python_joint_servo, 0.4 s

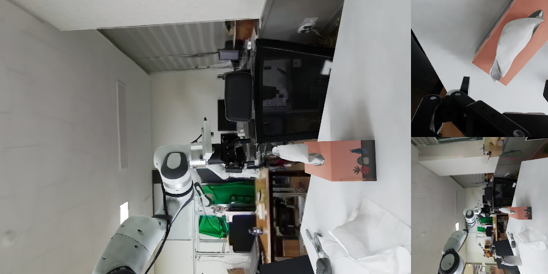R joints -5 53 2 -56 0 112 -75, 796 -58 322, 8 0 -100, -93 35 -7, 84. Camera 97 -609 421, 82 57 8, 5 7 -100
arm.servo_j([-0.093, 0.926, 0.031, -0.973, 0.005, 1.958, -1.301])
arm.gripper.move(0.084)

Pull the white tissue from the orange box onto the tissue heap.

arm.servo_j([-0.090, 0.947, 0.031, -0.998, 0.002, 2.004, -1.297])
